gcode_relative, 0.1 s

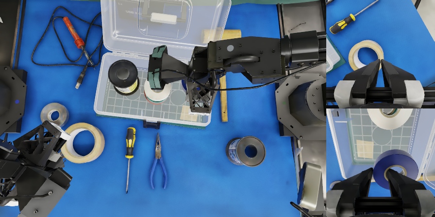R 18 -105 117, 0 0 -100, 100 -8 0, 22. L -171 199 175, -16 -25 -95, -82 57 -1, 0. Camera -136 3 669, 19 -5 -98, 1 -100 5

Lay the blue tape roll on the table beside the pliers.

T1 G91 G1 X-5.3 Y0.5 Z6.5 A0.0 B-0.3 C-4.0 S0.0
